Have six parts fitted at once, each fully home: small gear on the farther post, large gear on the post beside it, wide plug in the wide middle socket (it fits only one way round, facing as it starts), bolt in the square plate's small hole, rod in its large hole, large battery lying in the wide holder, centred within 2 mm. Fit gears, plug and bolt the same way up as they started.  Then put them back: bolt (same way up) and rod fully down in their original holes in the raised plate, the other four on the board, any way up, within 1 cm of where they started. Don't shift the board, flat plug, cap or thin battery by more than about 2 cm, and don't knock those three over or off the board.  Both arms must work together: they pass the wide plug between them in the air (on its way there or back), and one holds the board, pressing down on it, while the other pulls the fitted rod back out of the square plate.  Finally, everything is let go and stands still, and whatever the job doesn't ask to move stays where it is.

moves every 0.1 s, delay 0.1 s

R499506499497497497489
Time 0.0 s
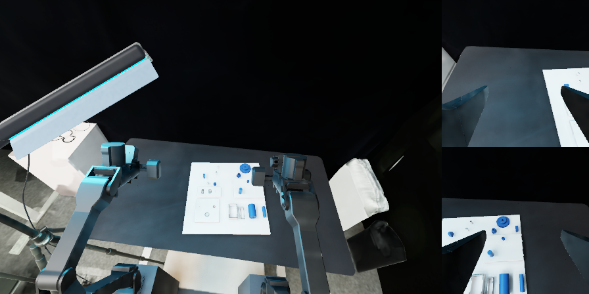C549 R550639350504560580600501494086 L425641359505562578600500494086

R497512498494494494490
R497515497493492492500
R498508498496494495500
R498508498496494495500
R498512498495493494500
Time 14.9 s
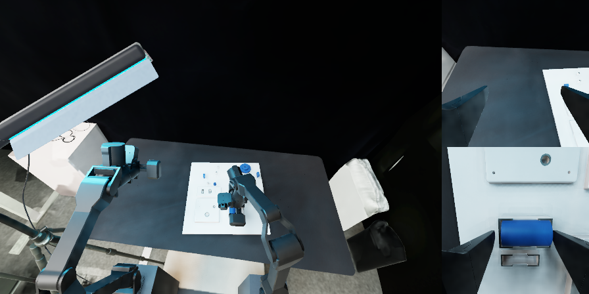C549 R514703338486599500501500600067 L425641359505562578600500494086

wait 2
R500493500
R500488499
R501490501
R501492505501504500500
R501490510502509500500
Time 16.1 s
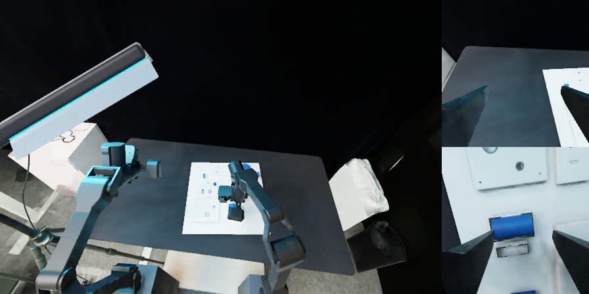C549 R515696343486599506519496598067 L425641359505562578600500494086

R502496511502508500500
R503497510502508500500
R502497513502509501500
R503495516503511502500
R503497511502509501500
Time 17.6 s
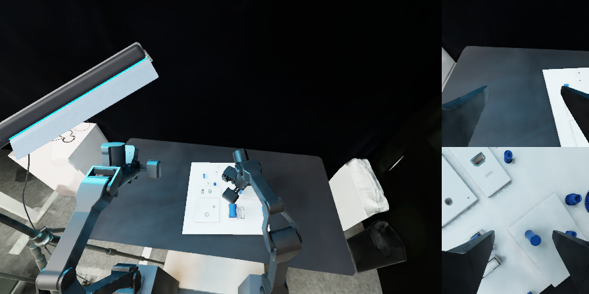C549 R519693361488597523562489578067 L425641359505562578600500494086

R503499516503511503500
R503500512502509502500
R502500511502508502500
R502500513503509502500
R503501515503510503500
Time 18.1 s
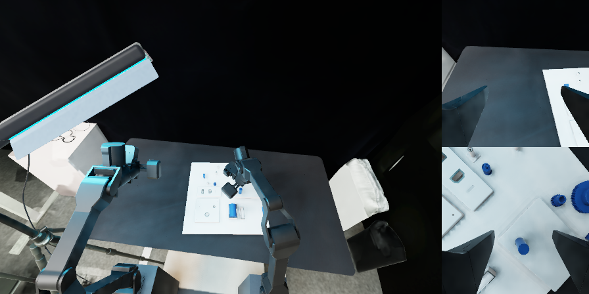C549 R520693367488595529574489566067 L425641359505562578600500494086

R503500512502509502500
R503502512502508502500
R503501514503509503500
R503502515503511503500
R503501512502508502500
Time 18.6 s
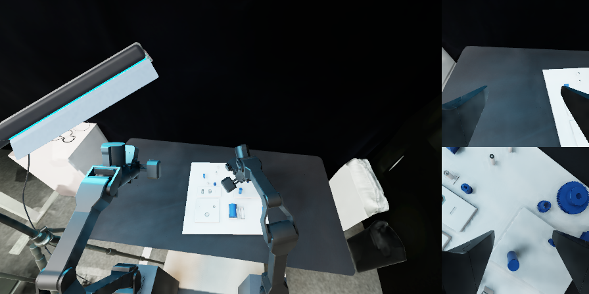C549 R522693374489593535585490552067 L425641359505562578600500494086

R503502512502508503500
R503502513502509503500
R503503513502510503500
R503502512503508503500
R503503511502507503500
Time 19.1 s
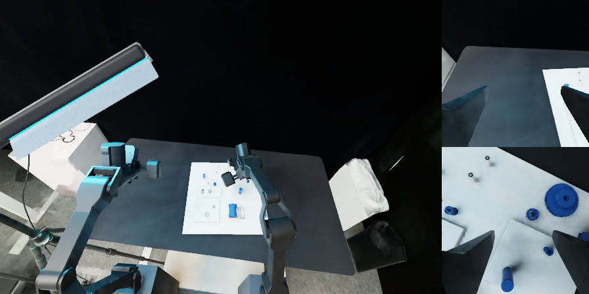C549 R523695380491591540592492539067 L425641359505562578600500494086

R502503510502507503500
R502502509502506502500
R502503508502506502500
R502503507501505502500
R502503506501504502500
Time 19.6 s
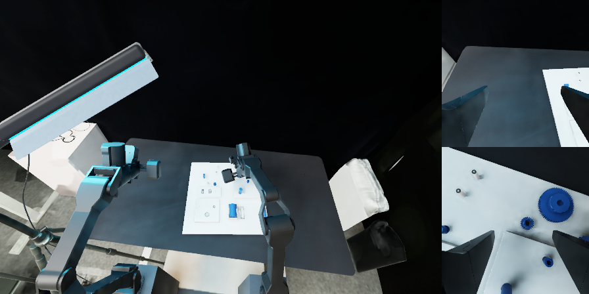C549 R524696384491590544595495529067 L425641359505562578600500494086

R501501505501504501500
R501502504501503501500
R501503504501503501500
R501503504501503502500
R501504503501504502500
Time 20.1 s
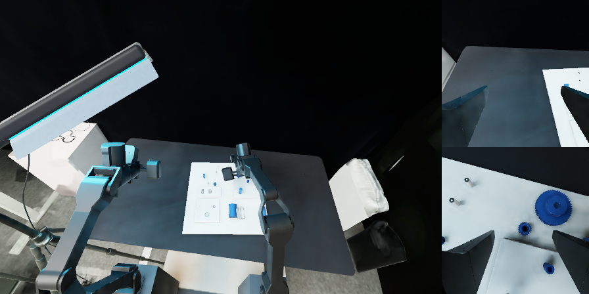C549 R524697386492589546597497524067 L425641359505562578600500494086

R502504503501504501500
R501504503501503501500
R502504503501503501500
R502504504501503502500
R501503504501503502500
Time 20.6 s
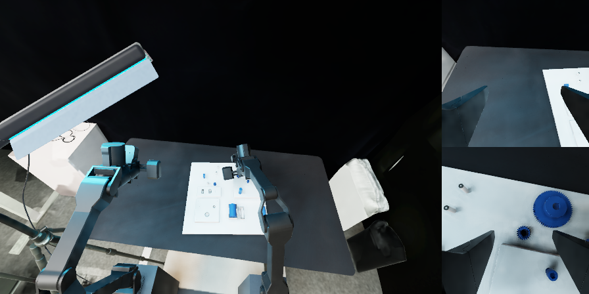C549 R525699387492587548598499518067 L425641359505562578600500494086

R500504503500503501500
R501503503501503501500
R501502502
R502500501
R501500500
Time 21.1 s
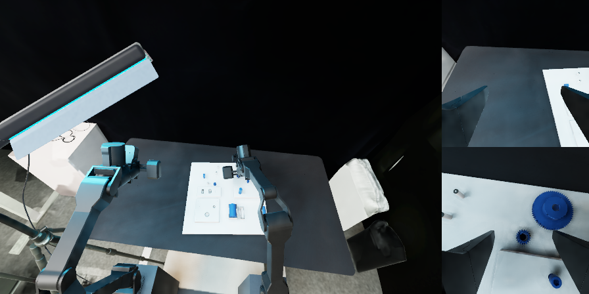C549 R525700388492587549599500515067 L425641359505562578600500494086

hold
hold
R501502501499500500467
R501504501500500500467
R500505501500500500480
R500506500
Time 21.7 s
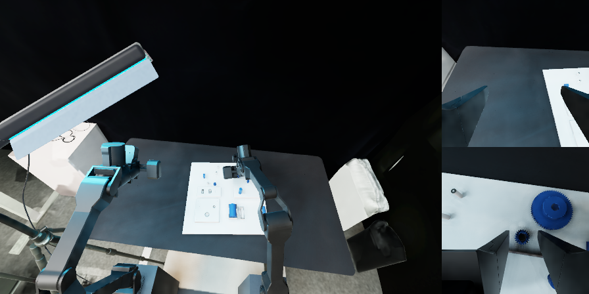C549 R525702389492587549599500515030 L425641359505562578600500494086

R500504501
R500504500
R500504500
R500505500
R500505500
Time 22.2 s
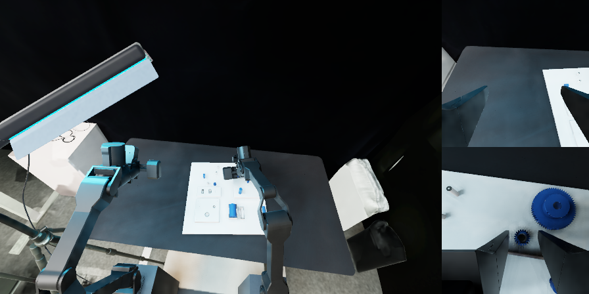C549 R526703389493587549599500514033 L425641359505562578600500494086

R500505500
R500506500
R500503500
hold
hold
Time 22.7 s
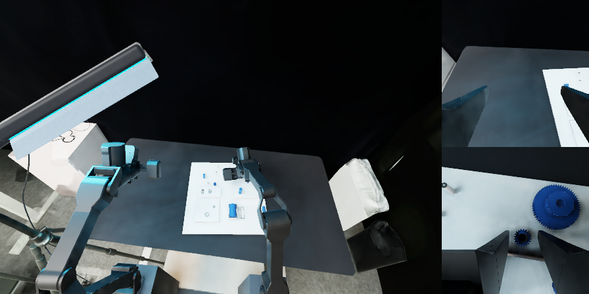C549 R526705389493587549599500514033 L425641359505562578600500494086

hold
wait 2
R500500500501500500467
R500500500500500500467
R499500500500500500481
R500500500500500500489
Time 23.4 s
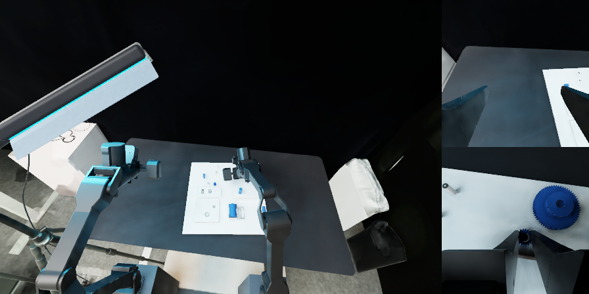C549 R525705389492587549599500515012 L425641359505562578600500494086

R501502499500500500489
R501500500500500500489
R498495500
R497488501500500499490
R497489501
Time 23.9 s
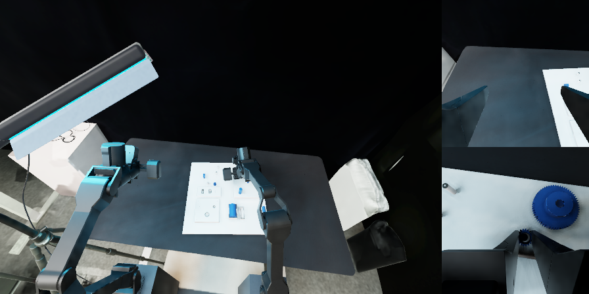C549 R525704389493587549599500514012 L425641359505562578600500494086

R495490502501499498490
R491491503501498498490
R490490504500498498490
R489489504500498498490
R490490504500498498490
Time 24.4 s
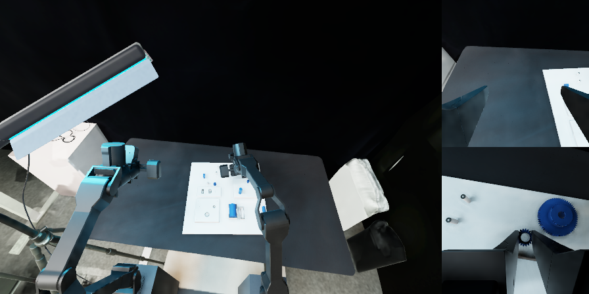C549 R522699390494587549599497517012 L425641359505562578600500494086

R489494504500498498490
R486495505501497498490
R486497504501497498490
R487497505501497498490
R487497505500498498490
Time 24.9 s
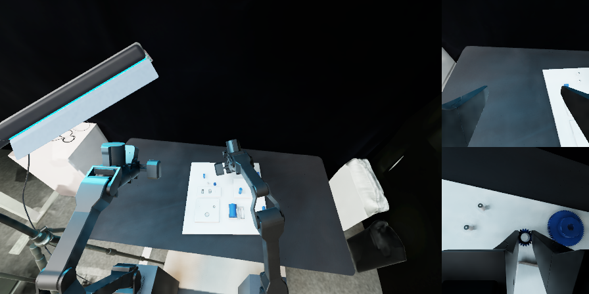C549 R515696393495586550598493521012 L425641359505562578600500494086

R486497505500498498490
R488496505500498498490
R487499505501497498490
R487500505501498498490
R487501504501498498490
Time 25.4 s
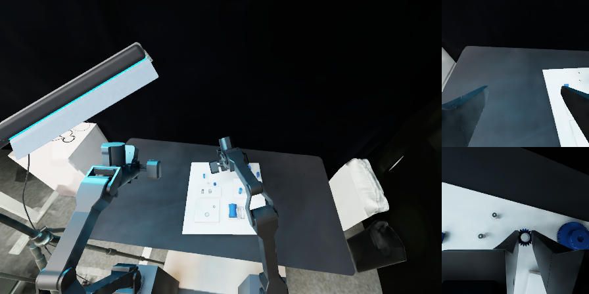C549 R509695396497586550596490524012 L425641359505562578600500494086

R487500504500498498490
R488501504
R490502504500498499490
R492501504
R492500503501498498490
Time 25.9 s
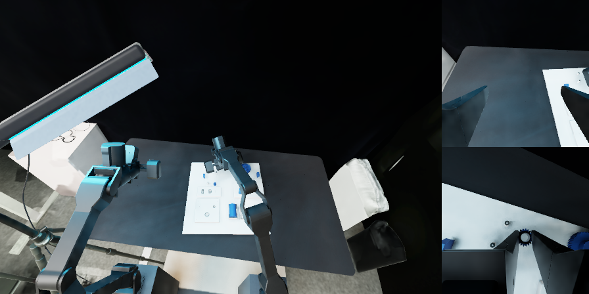C549 R504696398497586550596488527012 L425641359505562578600500494086

R493500503
R496500501
R497502501
R496503502
R494503502500499499490
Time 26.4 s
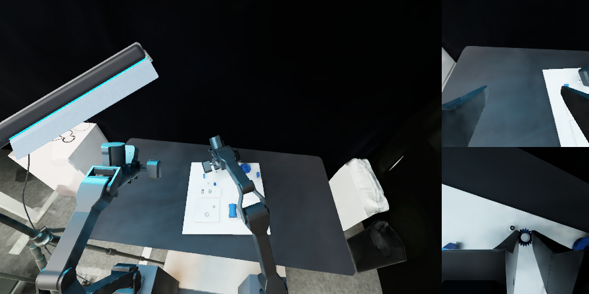C549 R501696399498586551595486528012 L425641359505562578600500494086

R495502501
R496502501
R496502502
R496502502501499499490
R496503501
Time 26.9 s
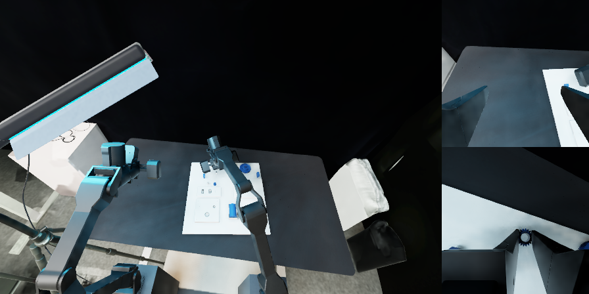C549 R499697400498586551595485529012 L425641359505562578600500494086

R496503501
R496502502
R496502502500499499490
R496502501
R496503501
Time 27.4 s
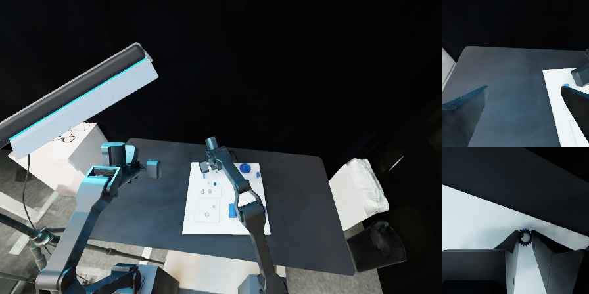C549 R497699401499586551594483530012 L425641359505562578600500494086

R497502501
hold
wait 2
R500502500
R499503500
R501505500
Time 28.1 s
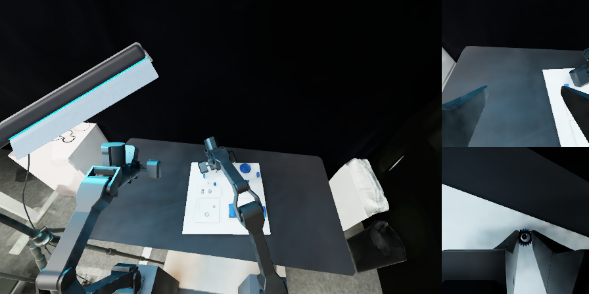C549 R496700401499586551594483530012 L425641359505562578600500494086

R501505500
R501504501
R503503501500499501490
R502503501498499506490
R501505501497499509490
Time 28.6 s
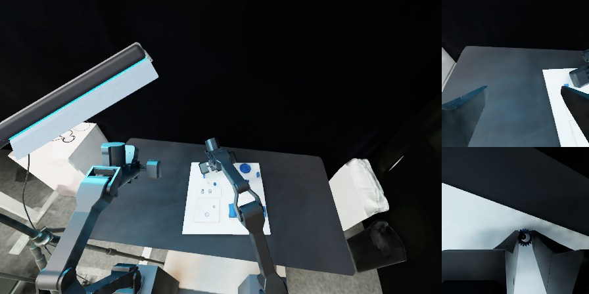C549 R497701401496586551594486531012 L425641359505562578600500494086

R500502500497499507490
R501504500498500504490
R500504501499500503490
R500506500499500503490
R500505500499500503490
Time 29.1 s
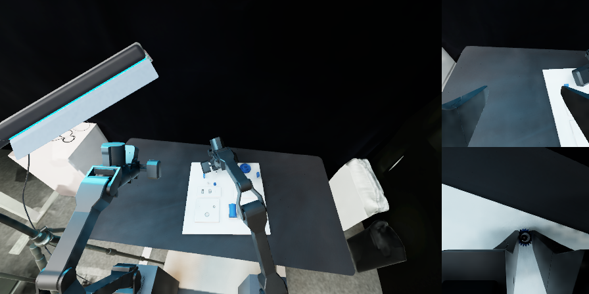C549 R498703402488587548595495532012 L425641359505562578600500494086

R500505500499500503490
R500504501499500503490
R501505500
R501503500
hold
